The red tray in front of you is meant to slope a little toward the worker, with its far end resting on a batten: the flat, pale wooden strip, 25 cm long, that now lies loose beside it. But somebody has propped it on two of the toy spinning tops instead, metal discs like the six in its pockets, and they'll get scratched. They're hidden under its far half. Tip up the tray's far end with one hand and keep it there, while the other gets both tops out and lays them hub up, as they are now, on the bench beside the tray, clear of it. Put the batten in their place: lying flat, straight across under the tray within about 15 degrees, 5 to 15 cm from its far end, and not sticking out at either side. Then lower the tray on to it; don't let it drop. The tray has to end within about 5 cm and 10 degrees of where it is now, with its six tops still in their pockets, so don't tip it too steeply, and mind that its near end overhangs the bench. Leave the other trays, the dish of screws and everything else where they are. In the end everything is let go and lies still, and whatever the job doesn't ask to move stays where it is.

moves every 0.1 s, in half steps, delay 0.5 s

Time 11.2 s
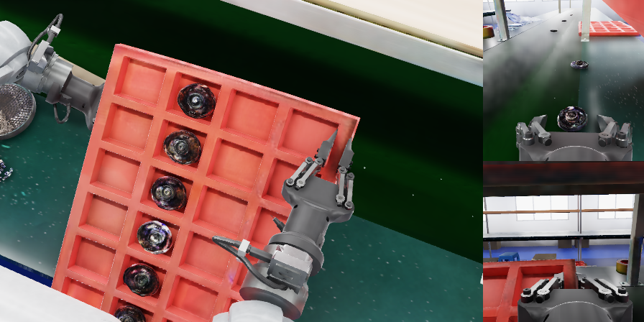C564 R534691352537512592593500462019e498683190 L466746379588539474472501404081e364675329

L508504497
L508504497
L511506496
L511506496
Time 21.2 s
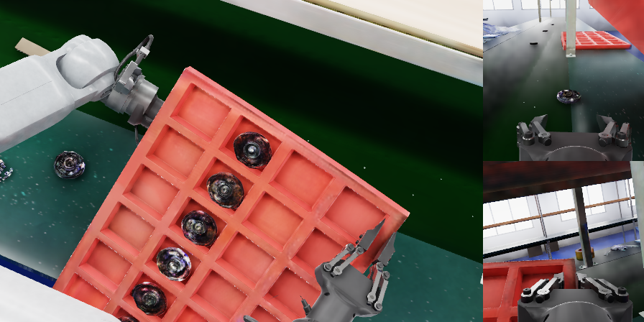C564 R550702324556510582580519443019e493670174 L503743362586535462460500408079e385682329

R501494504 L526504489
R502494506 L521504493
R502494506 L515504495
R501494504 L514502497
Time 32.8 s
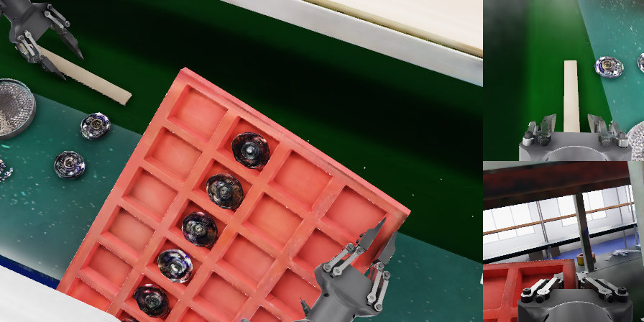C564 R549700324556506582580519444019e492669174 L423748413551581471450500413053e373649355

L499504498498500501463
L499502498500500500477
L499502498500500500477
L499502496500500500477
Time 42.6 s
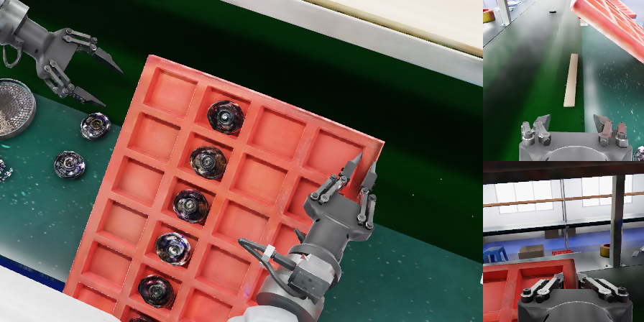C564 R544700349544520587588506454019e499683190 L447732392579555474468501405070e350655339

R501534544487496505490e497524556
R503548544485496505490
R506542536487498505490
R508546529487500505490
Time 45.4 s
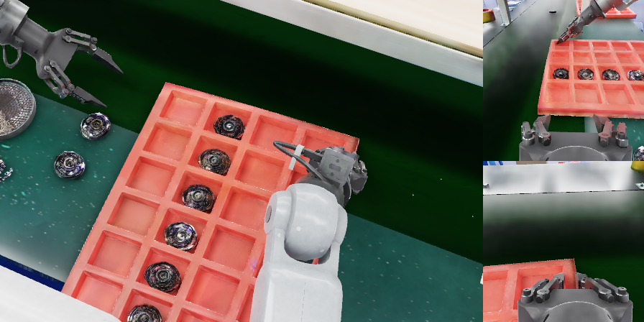C564 R545746374530568567591500459019e509697231 L447732392579555474468501405070e350655339

R500502500500500500514
R500502500500500500513
R502500499500500500511
hold
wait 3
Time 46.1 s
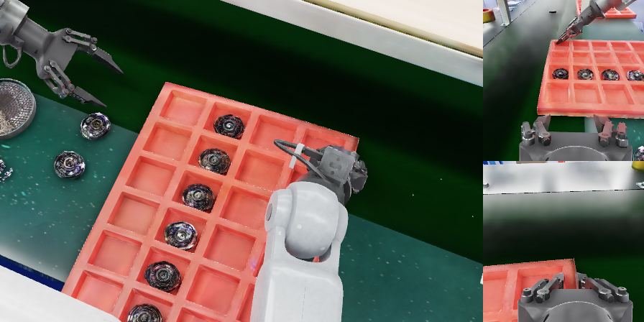C564 R545747374530568567591500459023e509697231 L447732392579555474468501405070e350655339

R499482498
R499464496
R500440489503498497510
R502428480506498494510
R500430470510498492521
R496438463510498492516
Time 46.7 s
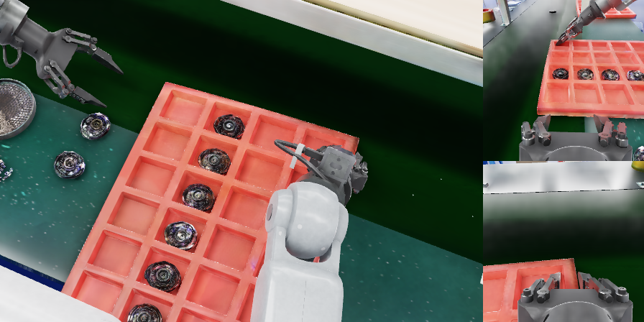C564 R545746374530569566591500459030e510697231 L447732392579555474468501405070e350655339

R499454468509500495517e487494456
R500464477507500495510e484498467
R499484485504500499506
R498496494
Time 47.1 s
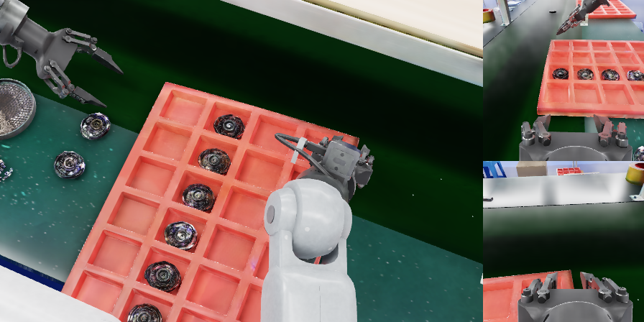C564 R545734372531566569591501459040e519694227 L447732392579555474468501405070e350655339

hold
hold
hold
hold
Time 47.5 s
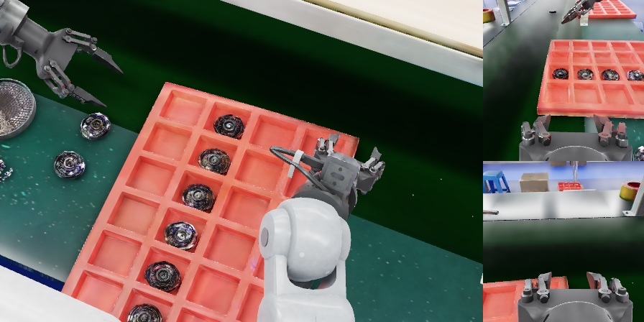C564 R545725367532560573592500460059e518693220 L447732392579555474468501405070e350655339

hold
hold
hold
hold
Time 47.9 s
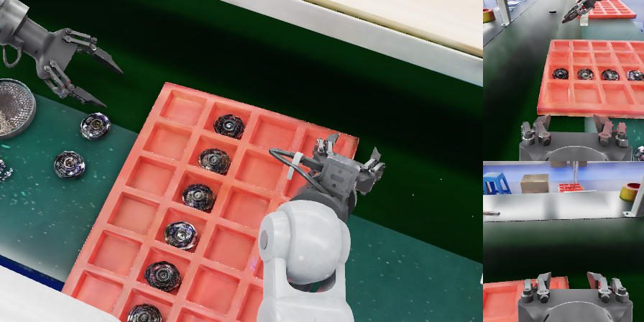C564 R545725367532560573592500460060e518693219 L447732392579555474468501405070e350655339

hold
hold
hold
hold
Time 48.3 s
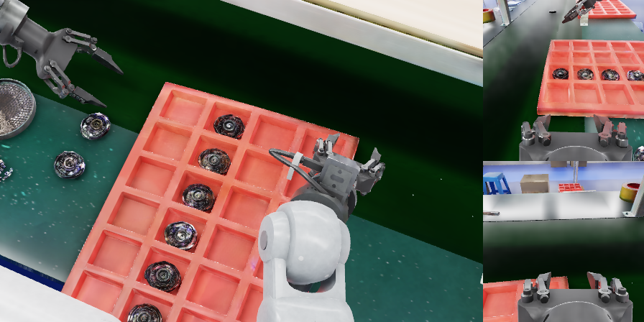C564 R545725366532560573592500460060e518693219 L447732392579555474468501405070e350655339

hold
hold
hold
hold
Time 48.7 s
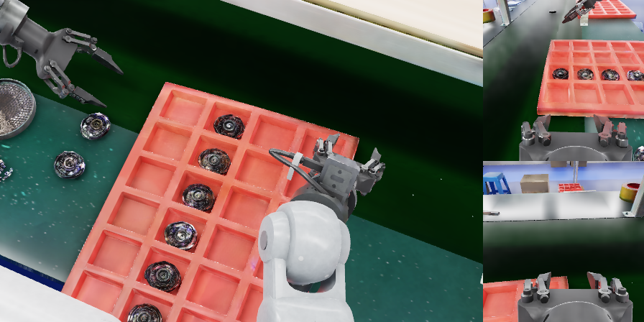C564 R545725366532560573592500460060e518693219 L447732392579555474468501405070e350655339

done
